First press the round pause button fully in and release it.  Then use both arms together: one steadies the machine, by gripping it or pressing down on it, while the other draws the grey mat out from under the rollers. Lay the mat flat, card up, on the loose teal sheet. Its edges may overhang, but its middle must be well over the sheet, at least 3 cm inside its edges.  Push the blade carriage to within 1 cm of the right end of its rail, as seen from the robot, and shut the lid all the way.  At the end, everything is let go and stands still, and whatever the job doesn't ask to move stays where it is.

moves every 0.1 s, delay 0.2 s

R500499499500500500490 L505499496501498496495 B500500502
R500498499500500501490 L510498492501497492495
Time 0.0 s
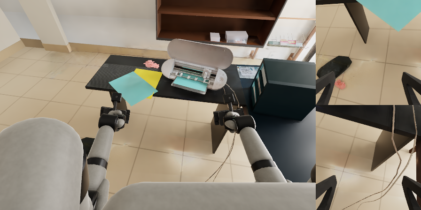C547 R587662376513566574598481499089e574608259 L446661380488565575598520499089e456609261

R499497498499501501485 L517499485501495487492
R499498496498501501490 L519499479502492483495
R499496495498501502485 L522499477502491481493e532514476
R499494494498501503490 L522501476501492481495e535513477
R501493493498501503485 L524500477502492481492
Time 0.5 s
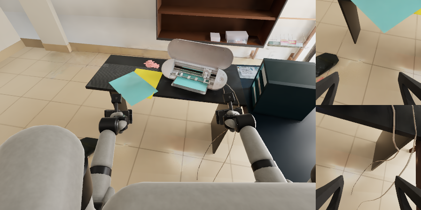C547 R586660375513568573598482499064e574609259 L455658373496564577600498508077e462612255

R501493492497501503490 L524499478502492481495
R500493490496501503485 L523499477502492481493
R499495494498501502490e496503496 L510501485500494489495e518502487
R500499497500500501495e495502498 L501503493499497496500e502501495
R499499494498501502500 L506499491501495492500
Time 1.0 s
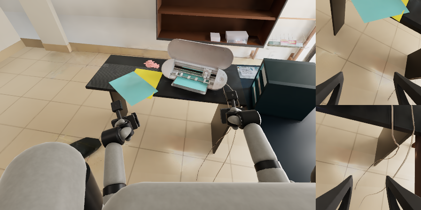C547 R587655372512571570599486498039e574609257 L466657364506561579593468517064e475616245

R497498495498501503490e498501499 L506499492501496493495e508501492
R499497500500501502490e499500500 L502502493499498497495e500501494
R498500500500500501494e500500500 Le491500498
R497496497498500502500 L507498492501496493500
R498496497e499500499 L509497494502497493500e504501491
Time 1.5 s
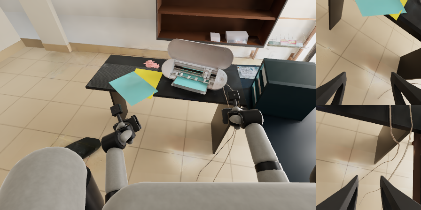C547 R587655371512572568599486497029e573610256 L467657361507561579590462521059e478617241

R499496500e499500499 L506500495500498496500e496500493
R499495496499501502500 L508499490501496492500
R498496496499501502490e499501498 L509498492501497493495e504500490
R499498499500501502490e499500499 L506501494500498496495e497500494
R498497495498501503495 L509498492501496492500
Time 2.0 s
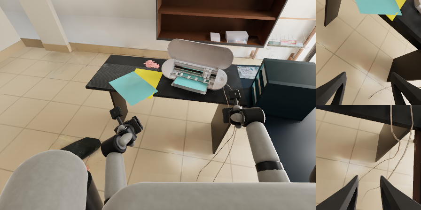C547 R587652369511573567599488497024e573610256 L472656358511558581584451524057e477617238

R498497495498501502500e499500499 L508498492501497493500e504500491
R499497499e499500500 L505501494500499496500e496500493
R498496496499501502500 L509498491501496492500
R498496496499501502490e499500499 L508497492501496493495e503500490
R498498499500500502490e500500500 L506501494500498496495e495500493
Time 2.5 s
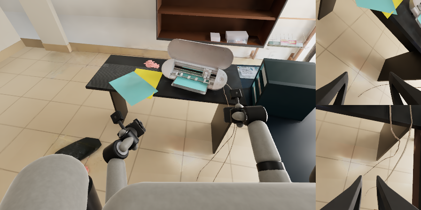C547 R587651368511575565599490496019e573610256 L475655355513555582577442527054e478617234

R498496496498501502495 L508499491501496493500
R499496496498501502500e499500500 L509499491500497493500e502499491
R498497499e499500500 L505501493499499496500e495499494
R498496496499501503500 L507498491501496492500
R498495497499501503491e499500500 L508497493501497493495e502499491
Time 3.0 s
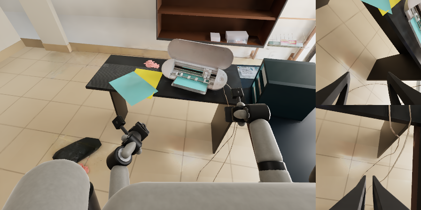C547 R587649366510576564599491495008e573610255 L479655351515554583570435530049e479616229

R498493496498501503491 L515499487501495489495
R497496496498500502500e499500501 L508499491501496493500e502498489
R498496500e499500500 L506501493499499496500e493499493
R497495497499501502500 L508498491500496492500
R498495497e499500501 L508497493501497492495e504498491
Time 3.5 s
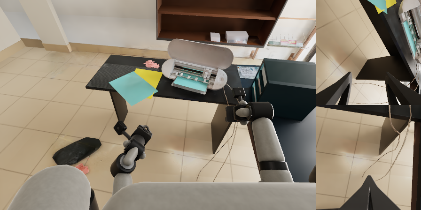C547 R586647364508578562600494494000e573610255 L484654347517550585559426532044e479616224

R499496500e500500501 L505500494500499496495e497499494
Re500500501 Le487500498
R499496497499500502500 L509498492501496493500
R499496497e500500501 L510497493501497492500e503498491
R499496500e500500501 L505501494500499496500e496499494
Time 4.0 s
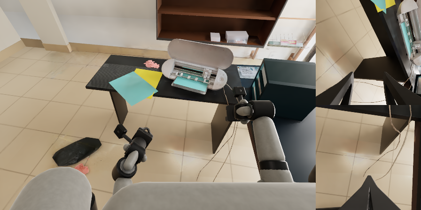C547 R586646363508580560600495493000e572610255 L487653345517547587551420533039e478615221

R498496497498501502500 L507497492501496492500
R498496497e499500502 L509497493501497492495e501498491
R498496501e500500501 L507500495500499496495e494498495
R499495500 L508498492502496493500
R499495500e500500501 L510497493502497492500e500497491
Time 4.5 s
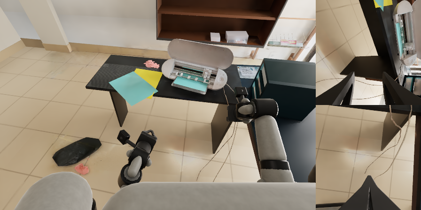C547 R586645361507581558600497492000e572610256 L490652341519544588541415534034e478614216

R500497500e500500501 L506501494500499495500e492498495
R500498498499500501500 L506497493501497494500
R500496498 L509496493501497493500
R499496500e500499501 L507499494500499495495e497498494
R498497500500500502500 L505498495501497494495
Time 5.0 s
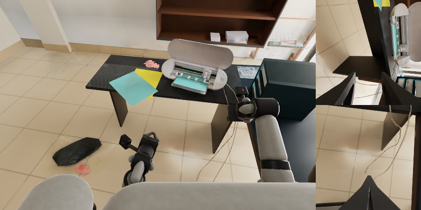C547 R586644361507581558600497492000e572610256 L495652337520541589530411535034e476613213

R498497499 L510496492502497492500
R498497500e500499501 L508498493501498493500e495497493
R497497500 L505499494501498494500
R498497500 L506498495501498495500
R499497500499500501500 L508497495501498494500
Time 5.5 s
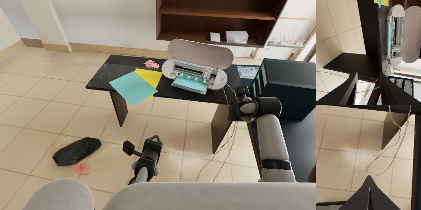C547 R586643360506581558600498492000e572610256 L498651334520538590520408534029e476612210

Re500499502 L504499496500498496500e487499498
R499498501 L502498497501498497500e483499500
R499497501 L505498496501500497500
R499497501 L506497496501499495500
R498497501 L506498495501498495500
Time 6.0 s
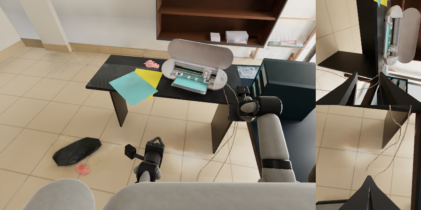C547 R586643360506582557600498492000e572610256 L501650332520536591513407534029e472611208

R499497501 L503499496501498496500e485499501
Le483500503
hold
L499499502
L499499502
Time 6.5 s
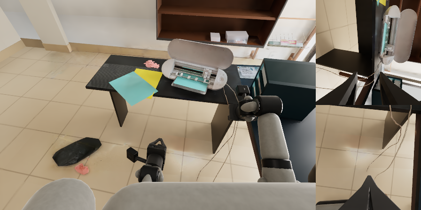C547 R585642360506582557600499492000e572610256 L502650330520534592508406533029e469611208

hold
hold
hold
hold
hold
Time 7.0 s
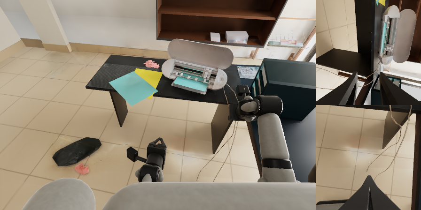C547 R585642360506582557600499492000e572610257 L502650331520534592507406533029e468611209

hold
B505502498
B509504496
B513506495
B516508494
B517509493
B517509493
B518509493
B518509493
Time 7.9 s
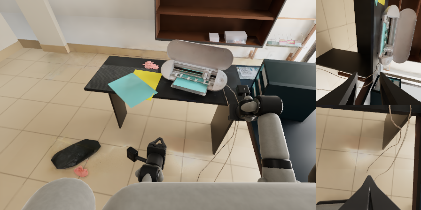C546 R583637366505582557600499492000e571605262 L500645337520534592507406533029e467606214

B517509493
B517509494
B517509493
B517509493
B517509493
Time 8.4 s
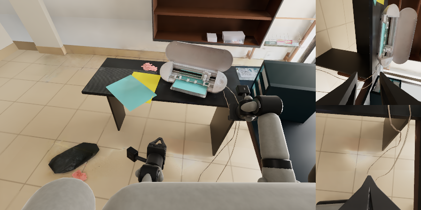C547 R586638368505582557600499493000e574606264 L503646338519534592507406533029e471607215

B517509493
B517508493
B517508494
B517509494
B517509493
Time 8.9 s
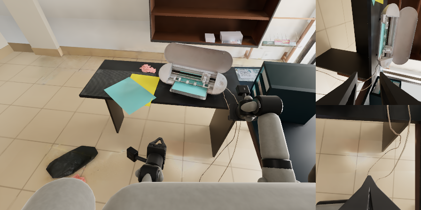C547 R585637366505582557600499493000e573605262 L502645336519534592507406533029e471606212

B517509493
B518509493
B518509493
B518509493
B517509493
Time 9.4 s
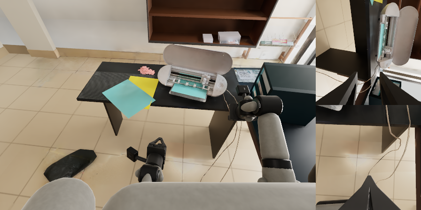C547 R585636367506582557600499491000e572604263 L502644338520534592507406533029e468605215

B517509494
B517509494
B517509493
B517509493
B517509493
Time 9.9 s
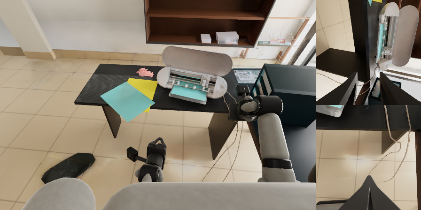C547 R588641364505582557600499493000e577609260 L505649334519534592507406533029e474610211

B517509493
B517509493
B517509494
B517509494
B517509493
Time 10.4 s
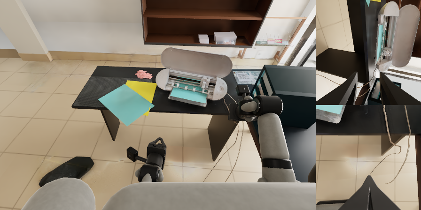C547 R584638364505582557600499492000e571606260 L501646335520534592507406533029e467607212

B517509493
B517509493
B517508493
B517508493
B517509493
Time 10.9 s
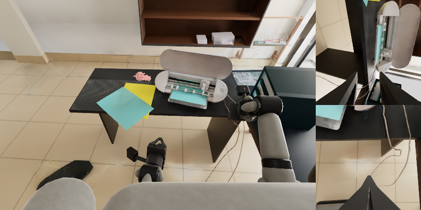C547 R587637365505582557600499492000e574605261 L504644336520534592507406533029e471605213

B517509493
B517509494
B517509494
B517509493
B517509493
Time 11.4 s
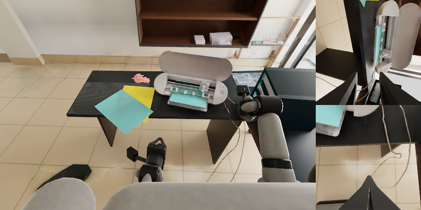C547 R583638363505582557600499493000e571606259 L500646333519534592507406533029e468607210

B517509493
B517509493
B517509493
B517509494
B517509494
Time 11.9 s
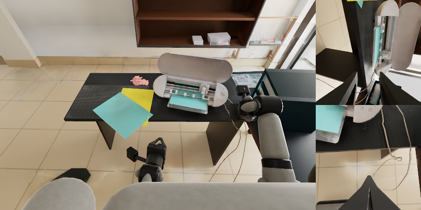C547 R584637365505582557600499493000e572605261 L501645335519534592507406533029e469606212

B517509493
B517509493
B517509493
B517509493
B517509494
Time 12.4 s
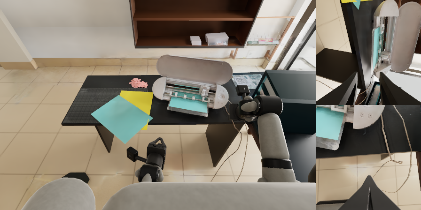C547 R587638365505582557600499493000e575606261 L504646335519534592507406533029e472607212

B517509494
B517509493
B517509493
B517509493
B517509493
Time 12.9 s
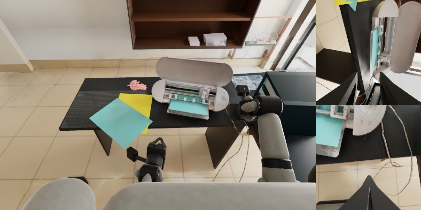C547 R583637366505582557600499492000e570606263 L500645337519534592507406533029e467606214

B517509493
B517509493
B517509494
B517509494
B517509493
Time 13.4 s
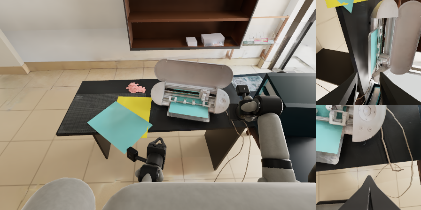C546 R584638366505582557600499493000e572607262 L501646336519534592507406533029e469607213

B517509493
B517509493
B517509493
B517509493
B517509494
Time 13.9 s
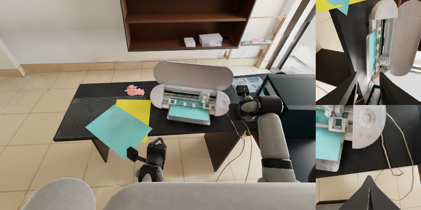C547 R584638365505582557600499493000e572606261 L501646335519534592507406533029e469607212

B517509494
B517509493
B517509493
B517509493
B517509493
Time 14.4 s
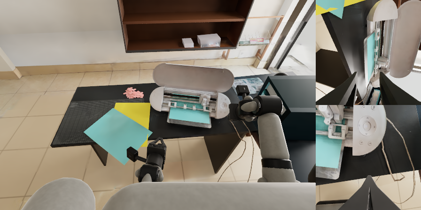C546 R585637369505582557600499492000e572606265 L502645339519534592507406533029e469606216

B517509493
B517509494
B517509494
B517509493
B516509493
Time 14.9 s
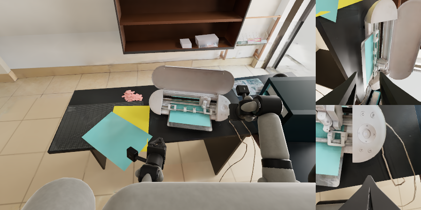C546 R584638364505582557600499492000e571606260 L501645335520534592507406533029e468606212

B516509493
B516509493
B517509493
B517509494
B517509494
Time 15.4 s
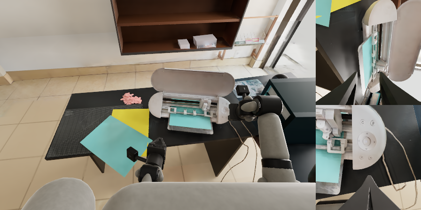C547 R584637367505582557600499493000e572605263 L501644337519534592507406533029e469605214

B517509493
B517509493
B517509493
B517509493
B517509494
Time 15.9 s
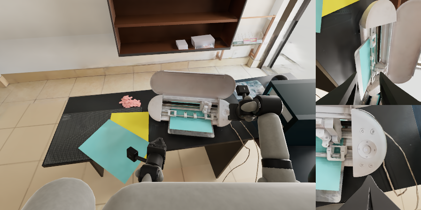C546 R586635371505582557600499493000e575603267 L504642341519534592507406533029e472603218

B517509494
B512507495
B508505497
hold
hold
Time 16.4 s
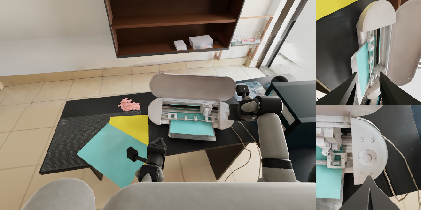C547 R585638366505582557600499493000e574607262 L502646336519534592507406533029e471607212

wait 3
R500502501
R500503502
R500505503
R500507504
R499506504
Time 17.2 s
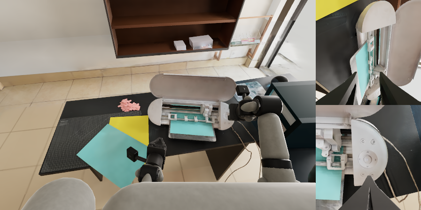C547 R585639366505582557600499493000e574607262 L502646335519534592507406533029e471607212

R498506505
R499506506
R500505505
R499505504
R499506505
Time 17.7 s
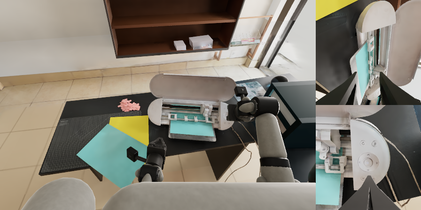C547 R585642368504582557600500493000e573606263 L502646335519534592507406533029e471607212

R499506504
R500506504
R500506506
R499505505
R499505504
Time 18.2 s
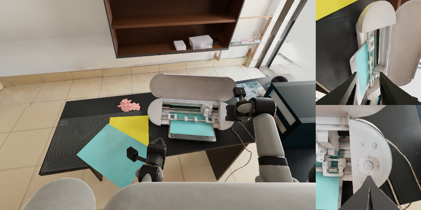C547 R585645370504582557600500493000e573606264 L502646335519534592507406533029e471607212

R499506505
R499506505
R499506505
R499506505
R499506504
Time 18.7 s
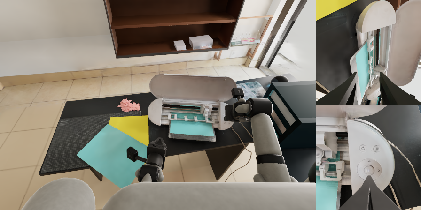C547 R585647371504582557600500493000e573605265 L502646335519534592507406533029e471607212

R499506504
R499506505
R499504504
R499503503
R500503503
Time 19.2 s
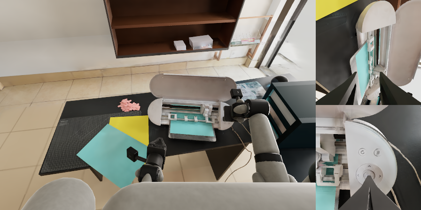C547 R585650373504582557600500493000e573605266 L502646335519534592507406533029e471607212

R499504503
R499504503
R499504503
R499504503
R499504503
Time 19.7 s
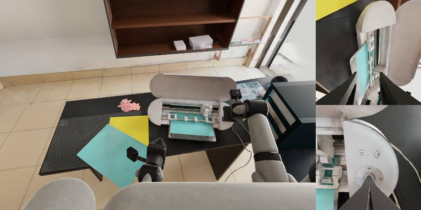C547 R585651374504582557600500493000e573605267 L502646335519534592507406533029e471607212

R500500500
R500500500
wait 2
R501499499 L504502501499501500500
R501497498 L508504502499503500500
R502495497500500500540 L516509505499507500500e485503515
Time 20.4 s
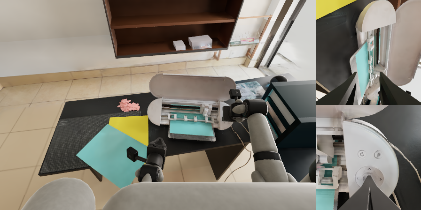C547 R585651374504582557600500493000e572605267 L502646336519534592507406533029e470607214

R502497494499500500540 L524512506499509499500e481504521
R503499494498501500540 L526514507498510499500
R504501494498502500540 L527513508499511499500
R505500495498502500540 L529513508499512499500
R504499495498502500532 L529512509499511498500
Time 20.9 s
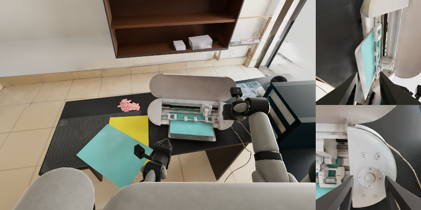C547 R585648373504582557600500493057e572605267 L512653338532537587511407535029e466609222

R502501496499502500516 L530511509499511498500
R501501499499502500506 L530511509499511498500
R500504499 L528510510499510498500e499502528
R501506500 L526509510499510498500e500501528
R502509501 L521505511500507499500
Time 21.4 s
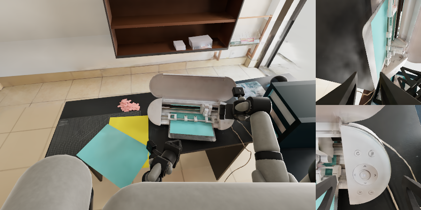C547 R586647373505583556600500491088e572605268 L526661342548539579516408536029e466611233

R501509504 L517502512501504499500
R500511508 L515500512
R501513509 L511500511
R501510506 L509498507
R499507505 L509499506
